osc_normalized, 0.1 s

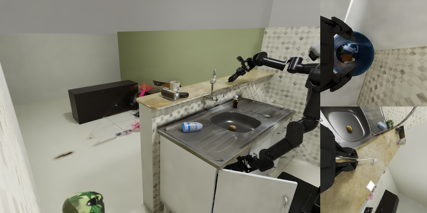R 737 -82 933, 44 60 -67, 80 -60 0, 10. L 368 510 393, 68 30 -67, 39 -92 -1, 92. Camera -187 1546 1346, 72 -60 -36, -64 -77 0

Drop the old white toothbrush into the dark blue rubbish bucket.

[0.006, 0.005, 0.052, 0.003, -0.012, 0.002, 1.00, 0.000, 0.000, 0.000, 0.000, 0.000, 0.000, -1.00]
